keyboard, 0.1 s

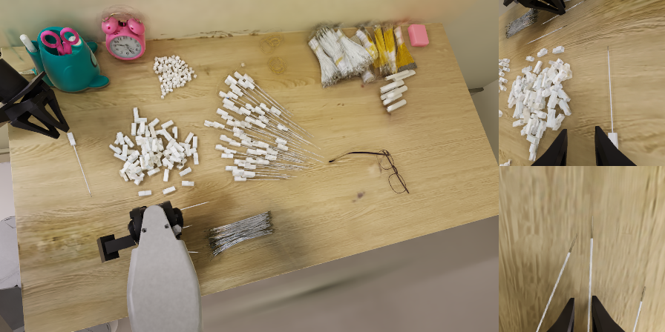R -4 764 54, 2 100 -2, -32 2 95, 14. L -203 698 247, 67 57 -48, -74 59 -32, 22. Camera 776, 23 94 27, 97 -24 0

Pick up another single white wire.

R> x6
